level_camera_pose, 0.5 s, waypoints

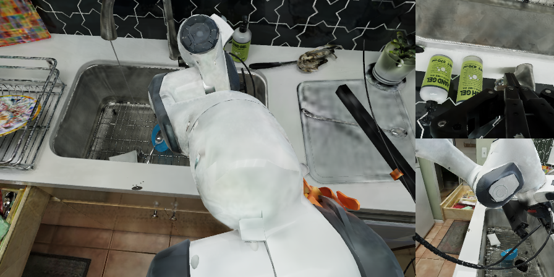R -21 594 580, -2 81 59, -100 3 -7, 0. Camera 1012, 0 88 48, 100 0 0
R495648395498581559400503493000

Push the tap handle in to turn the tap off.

R499653433507567574400500510000
